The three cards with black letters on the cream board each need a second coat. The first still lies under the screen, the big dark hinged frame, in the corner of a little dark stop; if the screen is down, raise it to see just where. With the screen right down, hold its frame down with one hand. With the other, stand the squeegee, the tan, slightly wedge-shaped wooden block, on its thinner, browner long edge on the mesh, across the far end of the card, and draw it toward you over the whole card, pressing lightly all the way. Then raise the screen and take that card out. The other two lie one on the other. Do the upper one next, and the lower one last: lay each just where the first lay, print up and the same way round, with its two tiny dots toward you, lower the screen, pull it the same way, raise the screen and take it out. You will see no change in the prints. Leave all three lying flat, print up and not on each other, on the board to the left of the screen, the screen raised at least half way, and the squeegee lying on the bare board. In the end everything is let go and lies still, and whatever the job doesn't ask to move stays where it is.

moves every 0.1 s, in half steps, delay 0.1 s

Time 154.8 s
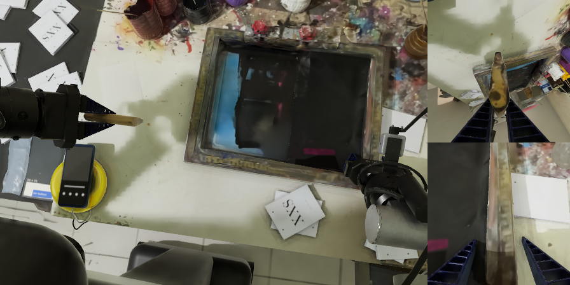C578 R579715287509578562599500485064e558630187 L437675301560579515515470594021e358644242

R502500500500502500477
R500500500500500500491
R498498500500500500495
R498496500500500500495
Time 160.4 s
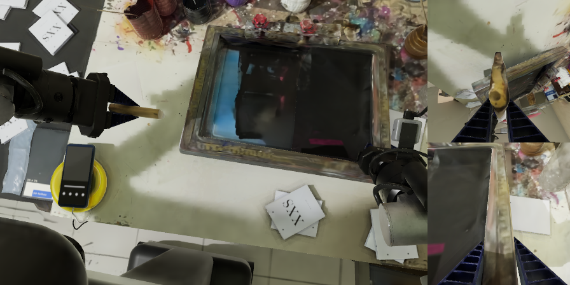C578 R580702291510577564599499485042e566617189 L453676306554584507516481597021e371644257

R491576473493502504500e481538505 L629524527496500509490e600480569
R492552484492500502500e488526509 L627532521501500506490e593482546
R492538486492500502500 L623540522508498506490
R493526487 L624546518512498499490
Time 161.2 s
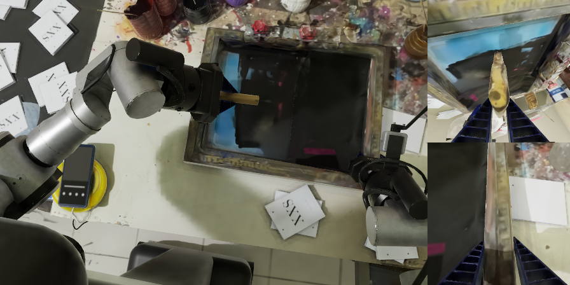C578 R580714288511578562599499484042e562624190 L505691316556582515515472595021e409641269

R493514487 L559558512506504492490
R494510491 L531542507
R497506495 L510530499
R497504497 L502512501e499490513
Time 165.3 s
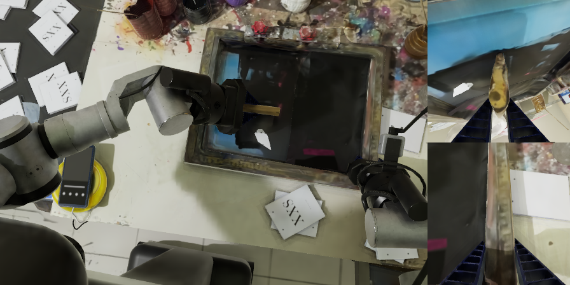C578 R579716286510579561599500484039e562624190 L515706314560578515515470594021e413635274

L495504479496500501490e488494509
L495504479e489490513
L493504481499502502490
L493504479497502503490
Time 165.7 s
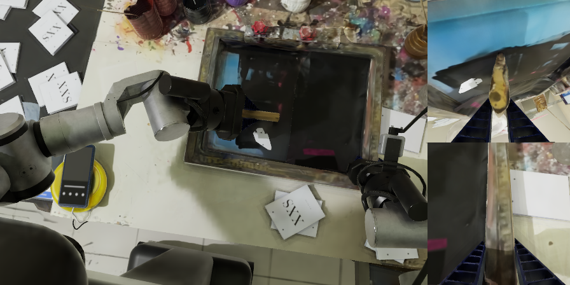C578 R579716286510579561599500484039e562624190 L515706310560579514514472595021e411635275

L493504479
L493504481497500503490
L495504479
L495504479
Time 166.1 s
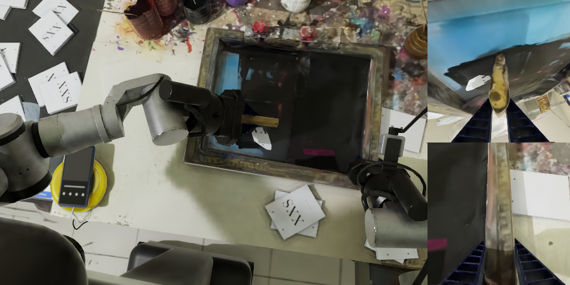C578 R579716286510579561599500484039e562624190 L514706307559579512515474595021e410635275

L493504479496502501490e487494507
L493504479e488492509
L491504482
L493504479497500503490
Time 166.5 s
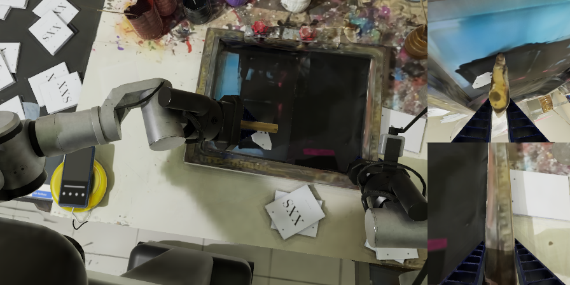C578 R579716286510579561599500484039e562624190 L513706303560580511515476596021e408635276

L495504479
L495504479
L494504477496502501490
L492504477
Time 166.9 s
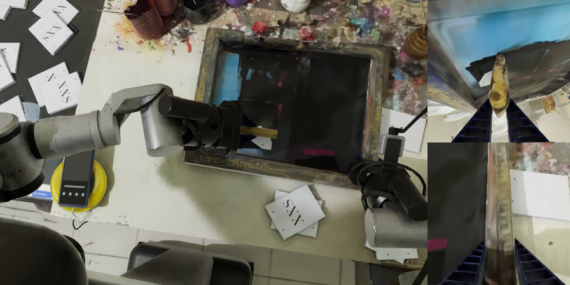C578 R579716286510579561599500484039e562624190 L513706299559580510515477596021e407636275

L493504479
L493504479496500501490e491496506
L494504477e492494508
L493504479
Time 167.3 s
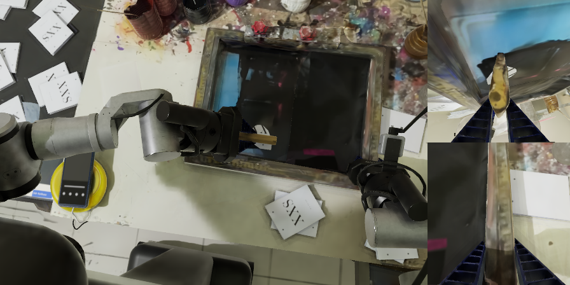C578 R579716286510579561599500484039e562624190 L512706296559580508515479597021e405636275

L493504479497502503490
L493504479
L493504479
L493504479496500501490
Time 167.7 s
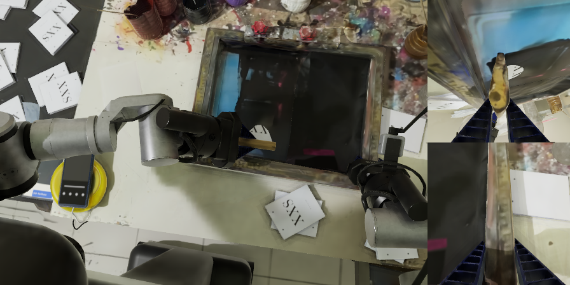C578 R579716286510579561599500484039e562624190 L512706292559581507516481597021e405636276

L492504477
L493504479
L495504479496500501490
L493504479
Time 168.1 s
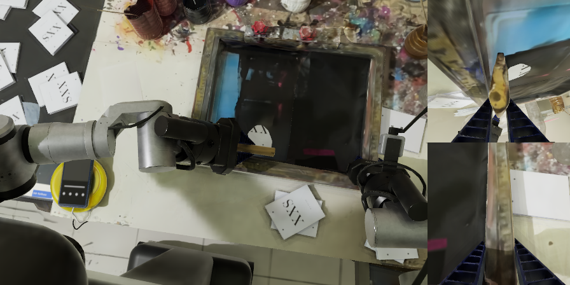C578 R579716286510579561599500484039e562624190 L511706289559581505516482597021e403637275

L494504483
L495504489e498494507
L496504493e498492509
L495504495
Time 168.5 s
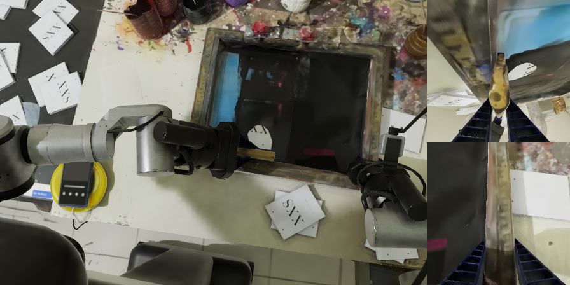C578 R579716286510579561599500484039e562624190 L511706287559581505515483597021e403637275

L495504495
L495504497
L495504497
L495504497
L495504497
L495504497
L495504497
L495504497
L495504497
L495504497
L497504497
L497504497
L497504497
L497496497502500501490
L497490497504500501490
L501476504510502498490
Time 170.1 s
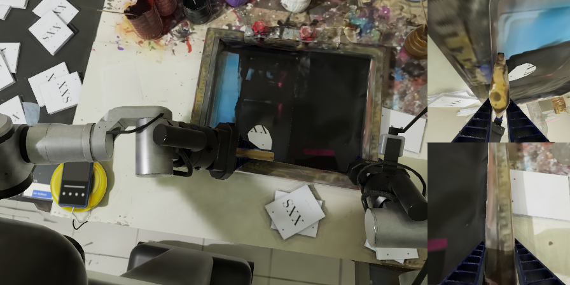C578 R579716286510579561599500484039e562624190 L510706287558581506515482597021e402636275

L507462511515502496490
L513462536515500494490
R500500500 L518466555513500493490
R500502500 L519476582511500495490
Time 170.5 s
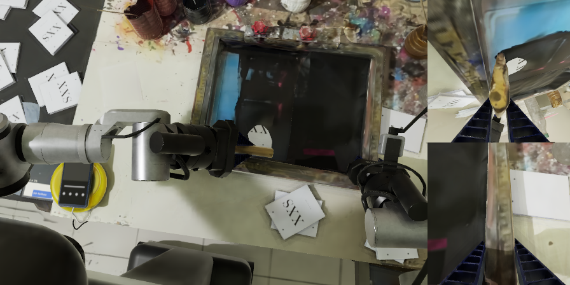C578 R579716286510579561599500484039e562624190 L510702290558580512516474595021e402635277

L522484592507500496490
L523486597505498497490
R500502502 L523488595505498497490
R500504502 L521492581505498497490e538486503
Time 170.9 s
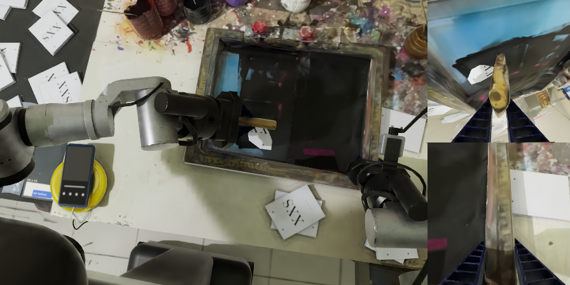C578 R579716286510579561599500484039e562624190 L512701307559579515517470594021e407630280

R500504500 L518496570505498497490e538492496
L515498542
L511498526
L511494510
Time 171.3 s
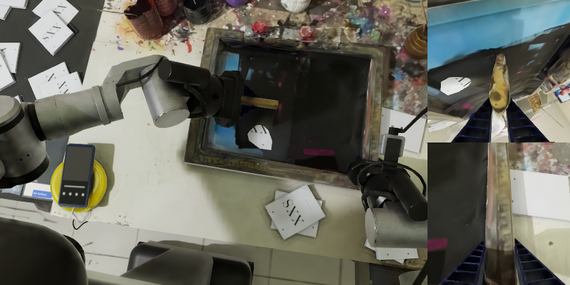C578 R579716286510579561599500484039e562624190 L514703318559579517516468594021e413628280

L512488505
L512486505
L512486505
L512486505
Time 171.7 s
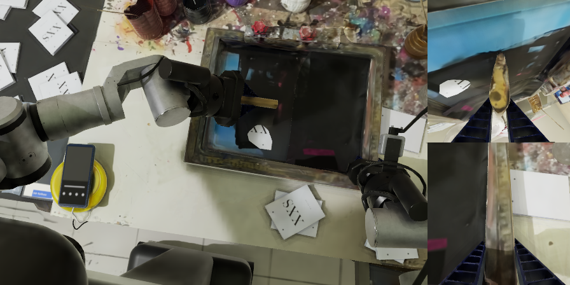C578 R579716286510579561599500484039e562624190 L514704318559579517516468594021e413629280

L509490502
L504494501
L502496501
hold
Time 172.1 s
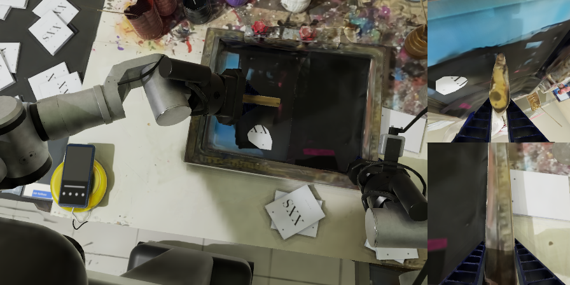C578 R579716286510579561599500484039e562624190 L515703319560578517515468593021e414628280

hold
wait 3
L500508500
R500502500 L500514500
R500504500 L500522498
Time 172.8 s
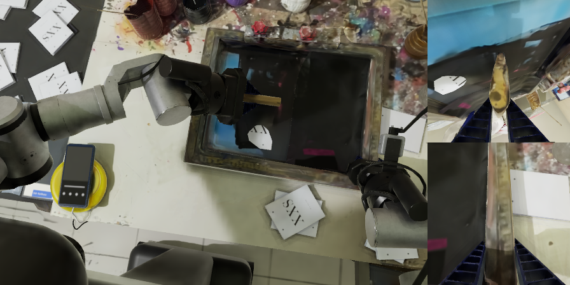C578 R579716286510579561599500484039e562624190 L516703319560578517516467593021e414628279

R500504500 L497526497
R500504500 L495522497
R500504500 L495516497
R500504500 L497510497
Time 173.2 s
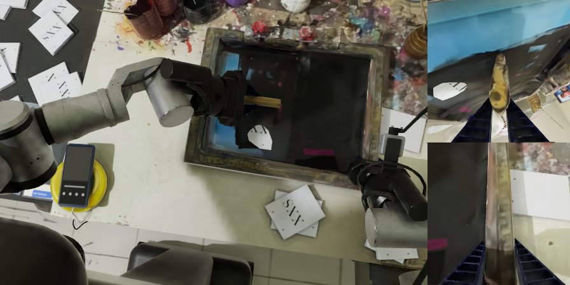C578 R579716286510579561599500484039e562624190 L516706319560578518515467593021e416629278

R500504500 L497508497
R500504500 L497506497
R500504500 L497506497
R500504500 L498504499
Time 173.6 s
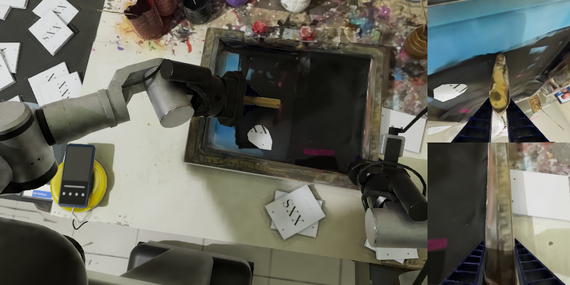C578 R579716286510579561599500484039e562624190 L515706319560578518515467593021e416630278

R500504500 L498504499
R500504500 L498504499
R500504500
R500504500
R500504500
R500504500
R500504500
R500504500
R500504500 L500502498
R500504500 L499504496
R500504500 L498504490
